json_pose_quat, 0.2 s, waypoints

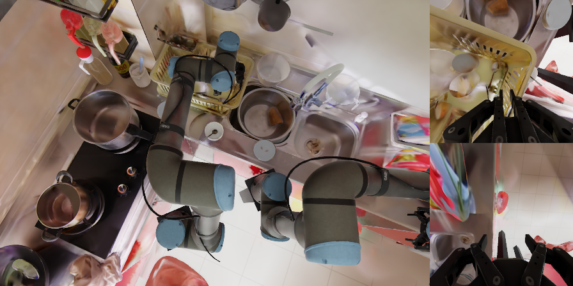R -331 -618 224, 0 4 -100, -76 65 3, 88. L 491 -167 194, -5 15 -99, -91 40 11, 19. Camera 27 32 1171, 24 -10 -97, -38 -92 0
{"right": {"position": [-0.331, -0.618, 0.224], "rotation": [0.007, -0.418, 0.908, 0.020], "gripper": 0.088}, "left": {"position": [0.491, -0.167, 0.194], "rotation": [0.020, -0.543, 0.836, 0.077], "gripper": 0.019}}

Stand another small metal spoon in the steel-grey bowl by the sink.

{"right": {"position": [-0.331, -0.617, 0.224], "rotation": [0.008, -0.415, 0.910, 0.020]}, "left": {"position": [0.519, -0.178, 0.134], "rotation": [-0.008, -0.414, 0.908, 0.056]}}
